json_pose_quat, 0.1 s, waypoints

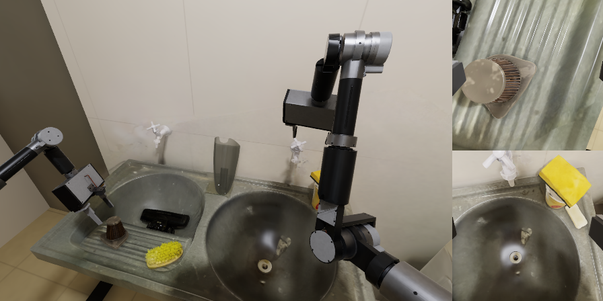R 677 -242 385, 45 -21 -87, -42 -91 0, 82. L 636 426 109, -16 -42 -89, -97 -9 22, 82. Base. Camera 139 0 704, 83 0 -56, 0 -100 0
{"right": {"position": [0.677, -0.242, 0.385], "rotation": [0.056, 0.944, -0.207, 0.250], "gripper": 0.082}, "left": {"position": [0.636, 0.426, 0.109], "rotation": [0.216, 0.733, -0.641, 0.077], "gripper": 0.082}, "base": [0.000, 0.000, 0.000]}

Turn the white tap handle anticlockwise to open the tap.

{"right": {"rotation": [0.051, 0.945, -0.205, 0.251]}, "left": {"rotation": [0.216, 0.732, -0.641, 0.080]}, "base": [0.018, -0.010, 0.015]}
